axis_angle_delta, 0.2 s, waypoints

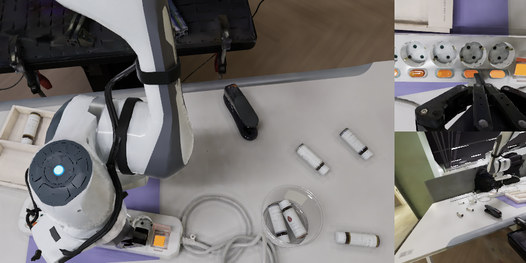R 601 -50 53, 2 1 -100, 30 96 1, 0. Camera 763 73 788, -45 6 -89, 14 99 0

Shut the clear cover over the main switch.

position: 0.3 2.0 1.3; rotation: -0.47 0.88 -0.10 1.5; gripper: 0.0
